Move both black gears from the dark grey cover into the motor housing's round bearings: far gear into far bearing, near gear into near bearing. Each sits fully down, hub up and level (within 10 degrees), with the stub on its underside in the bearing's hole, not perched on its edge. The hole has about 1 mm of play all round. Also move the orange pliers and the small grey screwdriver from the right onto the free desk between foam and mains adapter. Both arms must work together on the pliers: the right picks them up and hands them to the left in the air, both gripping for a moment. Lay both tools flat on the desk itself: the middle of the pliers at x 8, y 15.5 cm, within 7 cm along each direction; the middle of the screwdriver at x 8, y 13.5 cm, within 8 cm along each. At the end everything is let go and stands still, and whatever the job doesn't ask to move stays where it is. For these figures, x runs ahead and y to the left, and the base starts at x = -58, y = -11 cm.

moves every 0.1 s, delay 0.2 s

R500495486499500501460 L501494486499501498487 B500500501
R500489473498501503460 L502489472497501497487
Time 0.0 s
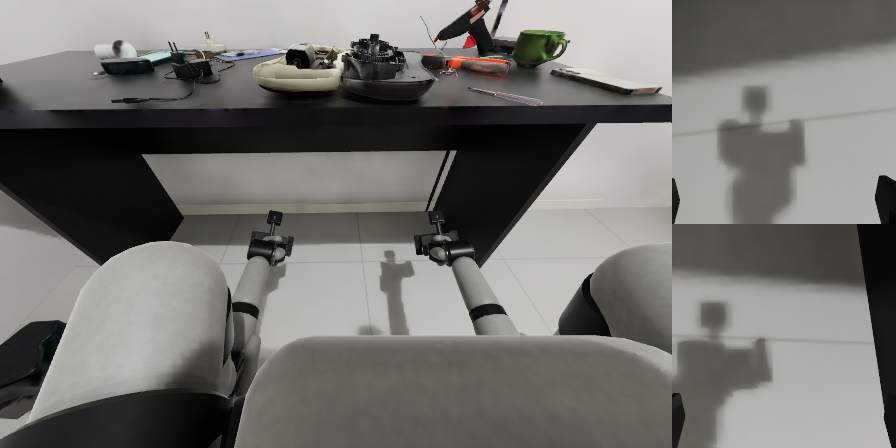C545 R584652388513567573598482499089e573599270 L442654388486568572598522498089e452598270

R500489465496501504460 L501489463496501496493
R504497473496502502480 L499497472497501497500
R504495474497501502500e496507478 L501496473497501498500
R502490470497501503500e495507474 L503491468496502497500
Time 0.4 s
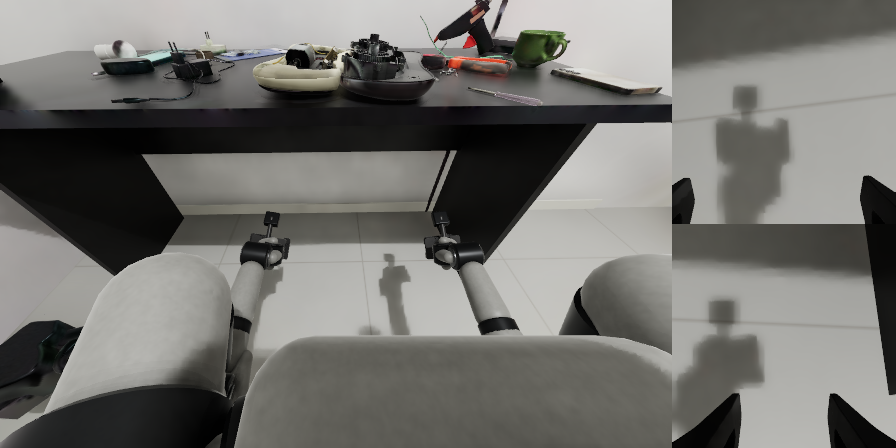C545 R582648378511570571599485500033e574601262 L443648378489570571598518497075e450600262

R501489465497502504500 L502486465497502496500
R500495475498501503500 L500495474497501497500e499503478
R501495475497501503500 L503496474497501497500
R500491469497501504500 L504490469497502496500
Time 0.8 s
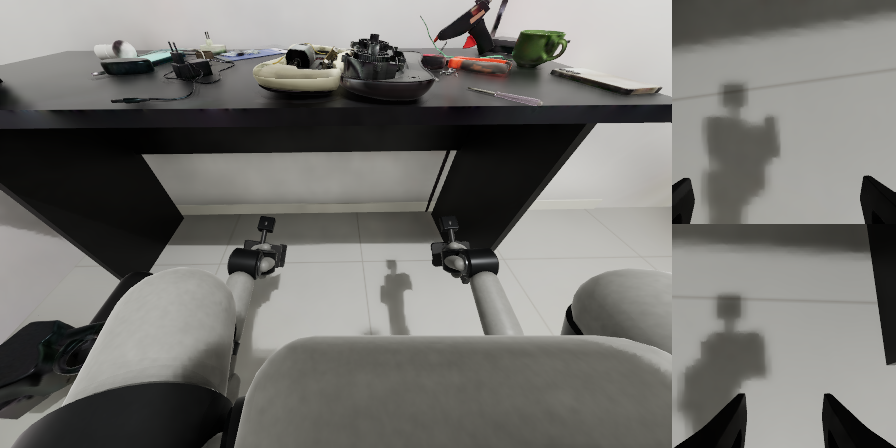C545 R582643368509572569599488499033e573604253 L444644367493573568599514494075e448601252

R500488465497501504500 L503486465497502496500
R500496475497500503500 L503495474497502497500
R500493476497500503500 L505493475497502497500
R500486471497501504500 L504486470496502497500
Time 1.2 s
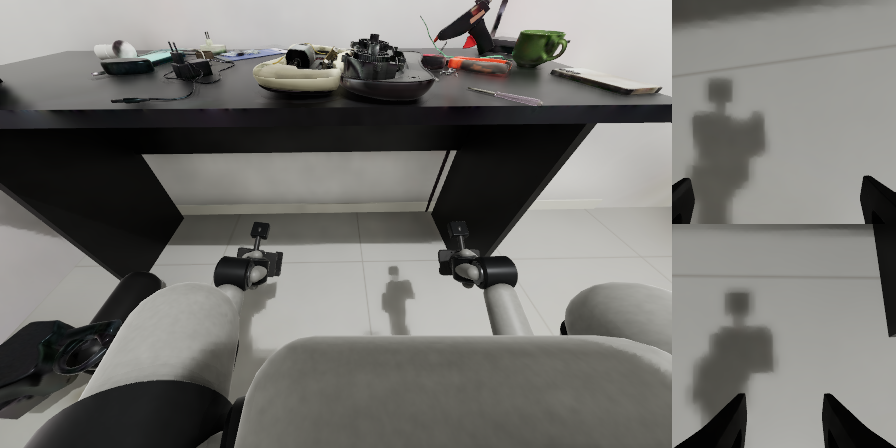C545 R582639356506575566600493498033e573604244 L445639355498575566599509493075e448602242

R500483468497501503500 L504482468497502497500
R499480466497500504500 L506478466497502496500
R501474467496499505500 L506471464496502496500
R506477476498501500500e543460481 L499475475497501500500e440440488
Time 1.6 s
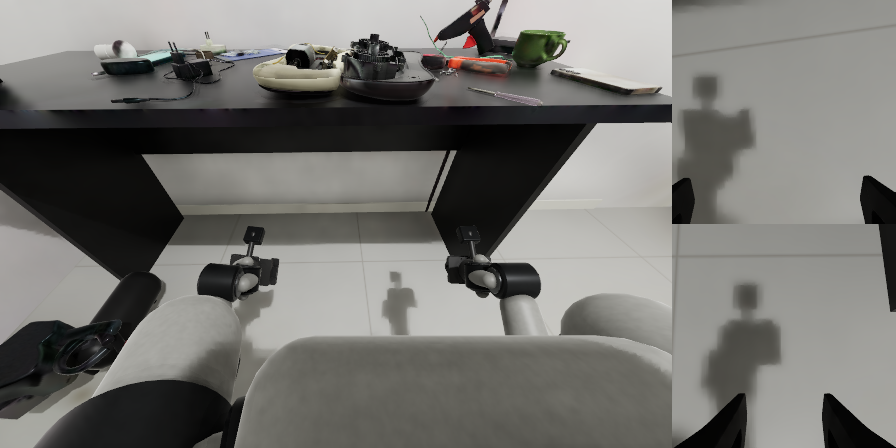C545 R580634346502578563600499498033e577601238 L447634345504577563600503491075e443597236

R506470484497499501500e526459489 L499467479496503499500e453434493
R500479488498500501500 L501476486498502501500
R504483494501502496500 L500486494500501503500
R500478491499499502500 L504478490498502498500
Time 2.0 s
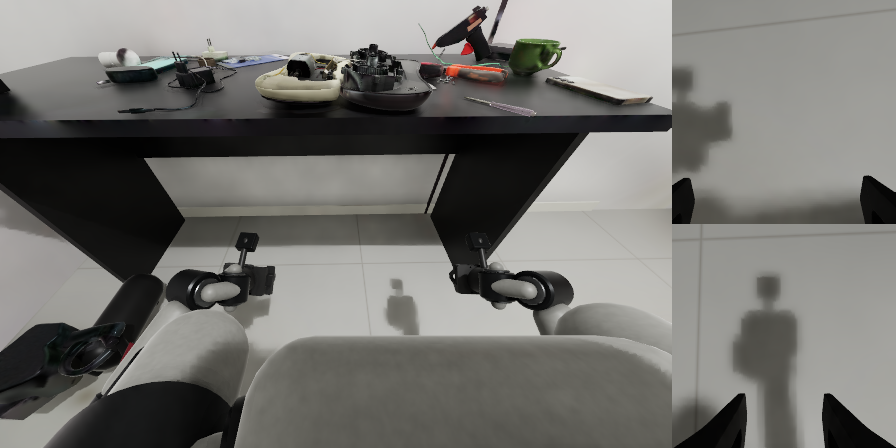C545 R584634335501580560600501497033e588599228 L447633335506579561599502489075e427589228

R502478491499500502500 L502477491499500499500e499470494
R503482496501502497500 L502486496e505480495
R499474497500499501500 L505473496499502497500
R501474495500501500500 L504473496499501498500
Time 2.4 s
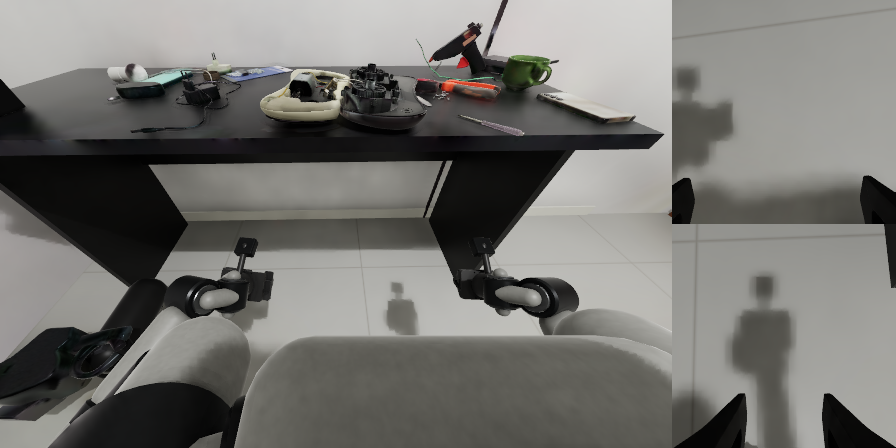C545 R584638330501580560600500499033e592597223 L448636329504579561599502490075e427586223

R508462500500500500500 L500462500500502500500
R500471498501501500500 L504472496500500501500e499469498
R502480498501502497500 L500482499
R501471499500499500500 L503470498500501498500
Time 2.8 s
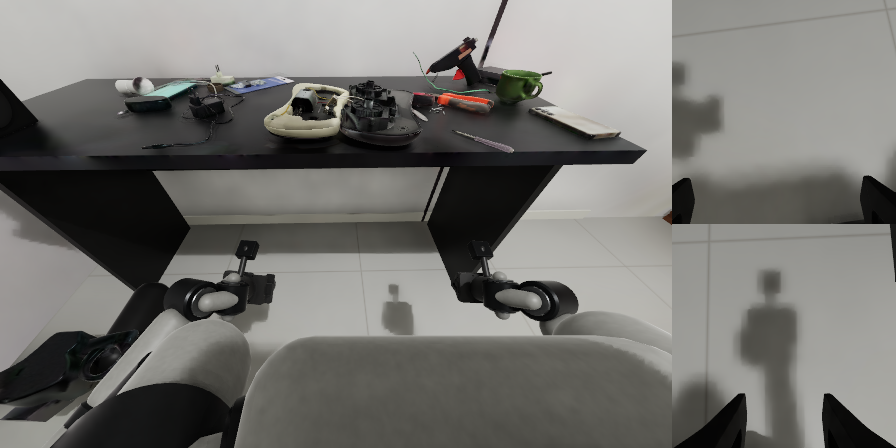C545 R585637329500580560600502497033e590597222 L447635330507580560599500487075e424585225

R502472498500501499500 L502471499500500499500e501474499
R507461502500500499500 L498460503500502501500
R499470499500501500500 L504470497499499500500
R503478499502503497500 L500480499501499503500
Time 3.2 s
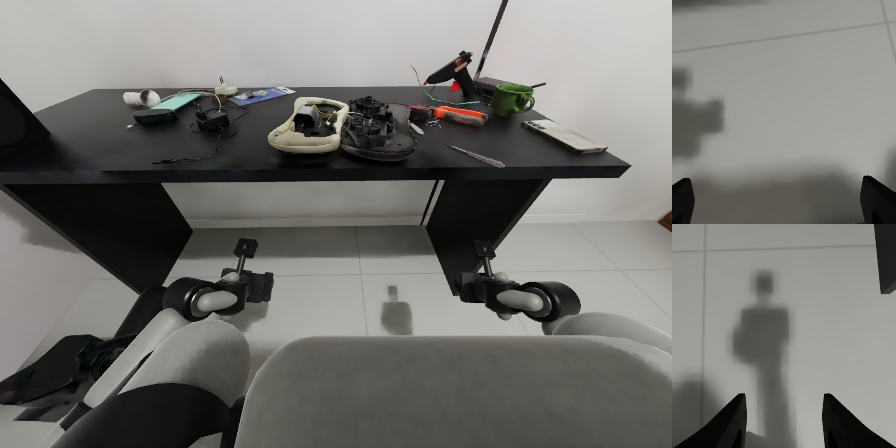C545 R583638331497581559600504500033e593596225 L449636330509580560599497489075e426585225

R502469501501500500500 L503472498499501499500
R501472498500501499500 L502472497499500500500e500472499
R507460503500499499500 L498458503501502500500
R500469500500501500500 L503471498500501500500
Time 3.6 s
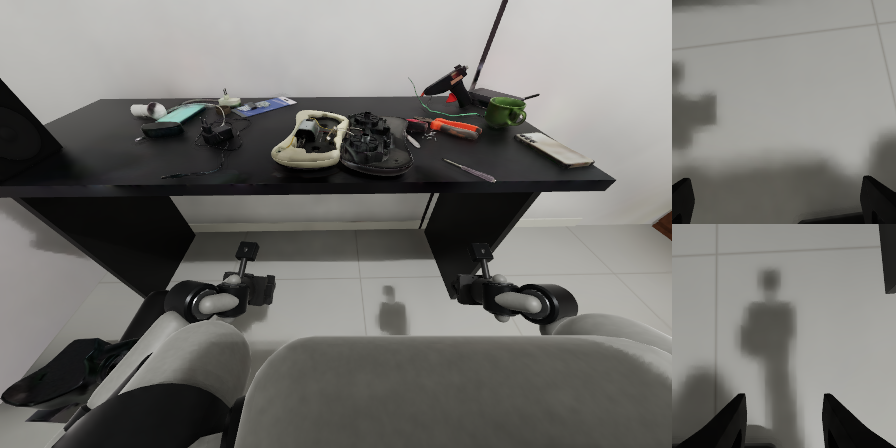C546 R583639327500580560600501498033e589597220 L446636328507579561599500488075e423586222

R504478500501502497500 L501482499500499503500
R501469501501500501500 L503471499499500498500
R502471499501501499500 L502471499500499500500
R507461503500500499500 L497459503501502501500
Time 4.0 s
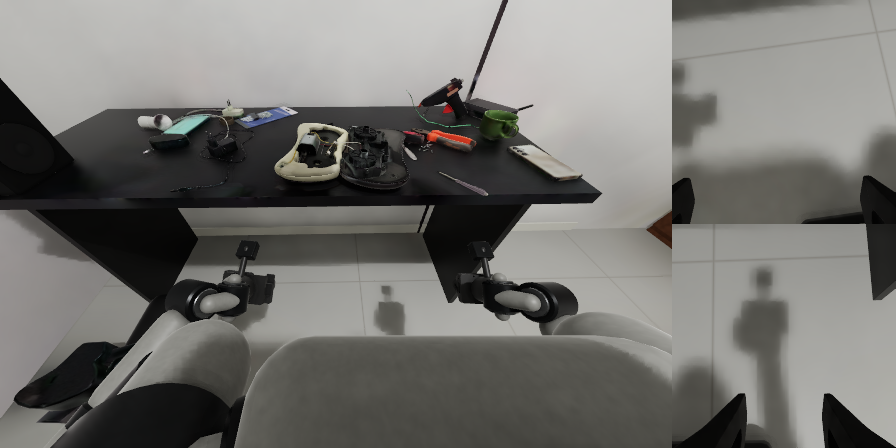C545 R583640332497581559600504499033e592598226 L448638330509580559599497490075e425587226

R499470500501501500500 L504472496499501499500
R503479500502503497500 L501480499501499504500
R502468501501500499500 L503471498499500499500
R500471498500501500500 L502469499500499500500
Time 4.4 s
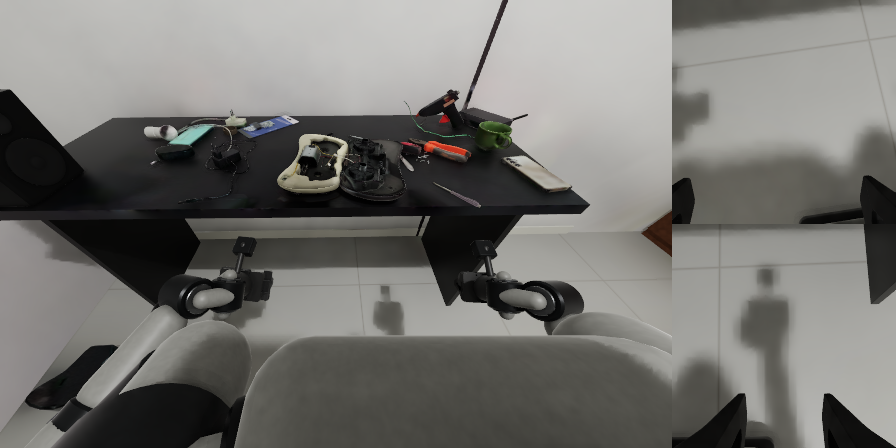C546 R585634328501580560600501497033e592592221 L448632328507579560599501488075e423579224

R507460502500500500500 L496458504501502501500
R500469499500501499500 L504472497499501499500
R503479501501501497500 L501481499500499503500
R499468502501498500500 L503470500500501499500
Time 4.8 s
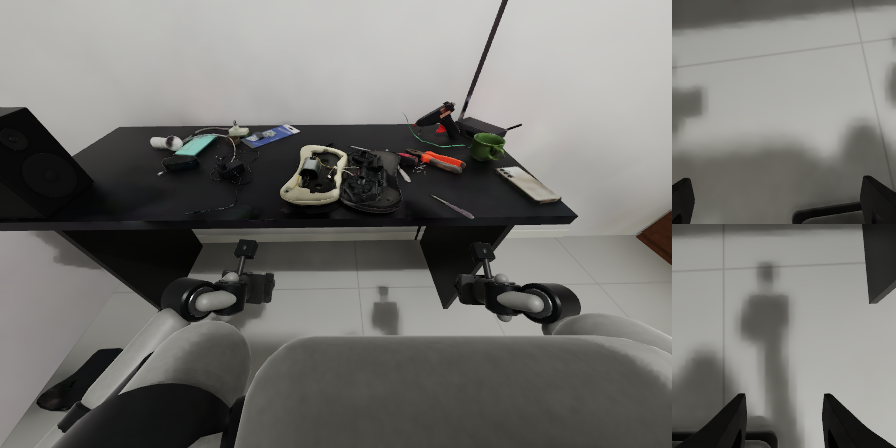C546 R585633326500581559600501497033e591592219 L447630327508580560599499487075e423580221

R503471501501499499500e503469498 L502471499500500500500
R505460502501498499500 L497458504502503501500
R497470500501498501500 L504471497500501500500
R502458502502496499500 L499459502501504501500
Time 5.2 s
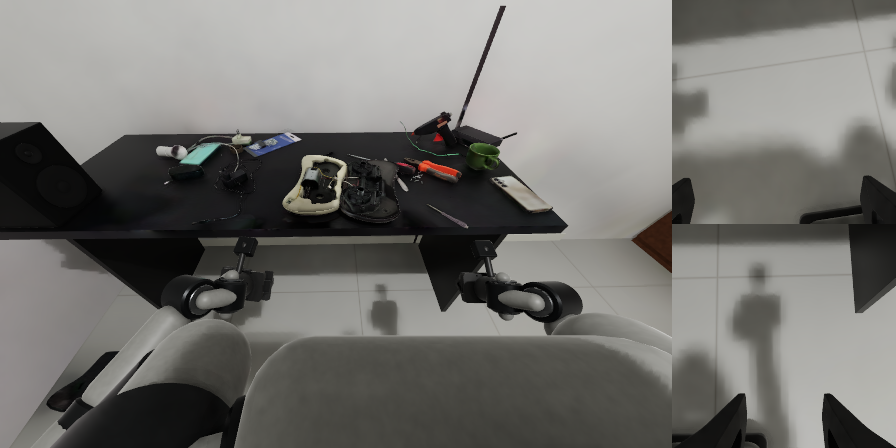C546 R583638328499581559600502499033e592595222 L447635329510580560599497487075e421584225

R500470500501496499500e512460499 L504471499500501500500
R504459503502494498500 L500459503502503501500
R498471501501495500500 L505471499500501500500
R501459503502494499500 L501459504501503503500
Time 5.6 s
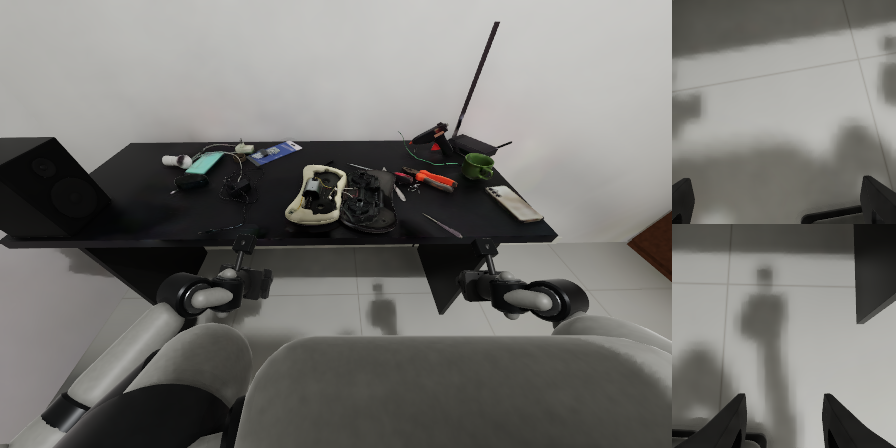C545 R585636330496580560600501506033e601590224 L448633330511579561599498485075e419579227

R497448502501490501500 L504448502500503500500
R501440512502488500500 L503440516502506502500
R498446519502487500500 L509450521501508501500
R500455531502488501500e512480529 L508453533502510500500
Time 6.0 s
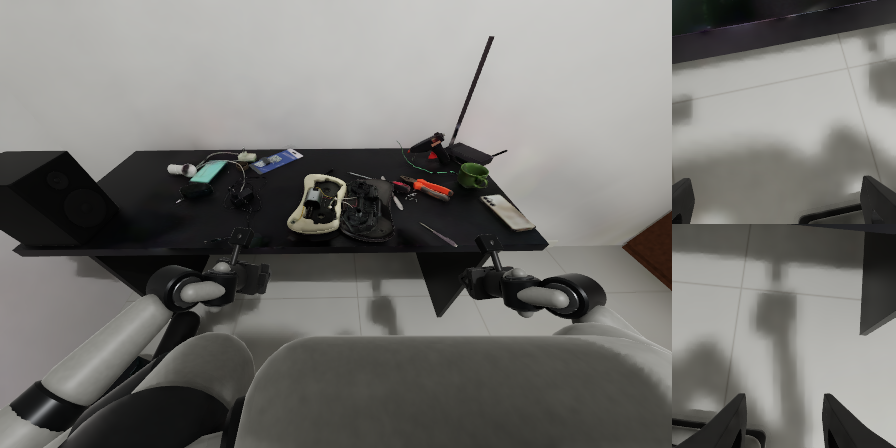C546 R585629329489578561598500518033e608584223 L447625330513577563598500480075e414574226

R505460545503488500500e517479541 L508452545504512499500
R504464550503487499500 L508458545503513500500
R505463551504487499500 L509458544503513500500e488453545
R504474533504492499500 L504472527502508500500e494471527
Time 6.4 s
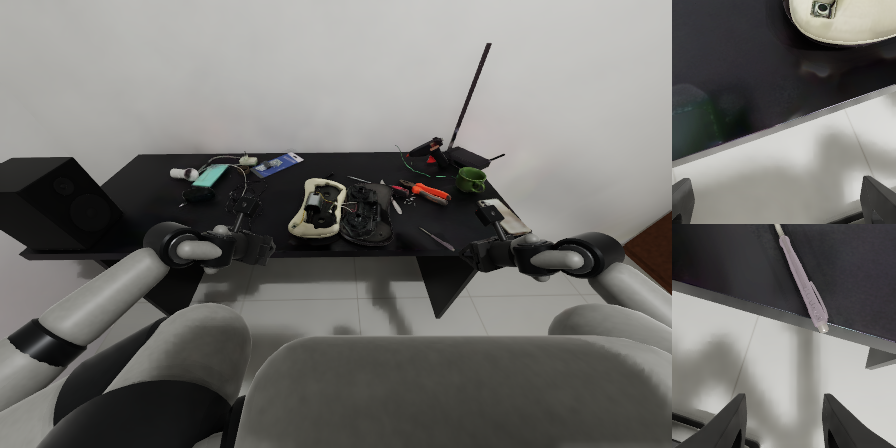C545 R584618346477577559594503534034e613575237 L450612348523575562594500465075e408565243

R503485513503498498500 L499483512503503501500
R498497501 L501498500
R498499500 L502502498
R498499500
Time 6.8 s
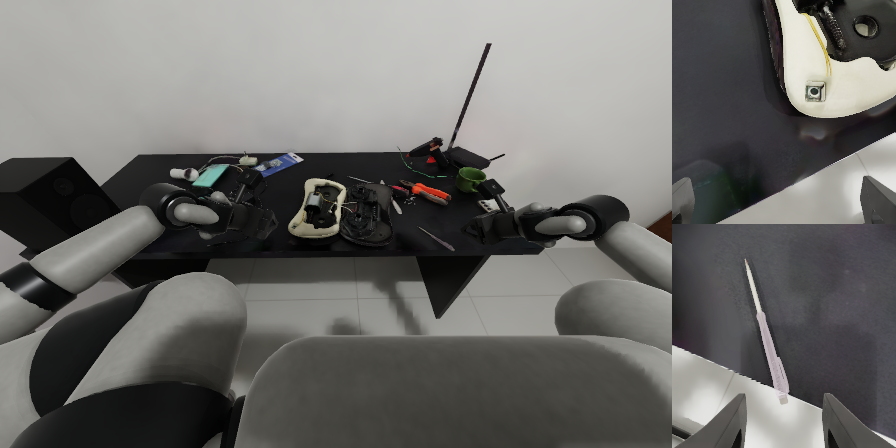C545 R586612355474576560592500539034e618567246 L451605355527574562591501459075e406557252

R498498500
R499498500
hold
hold
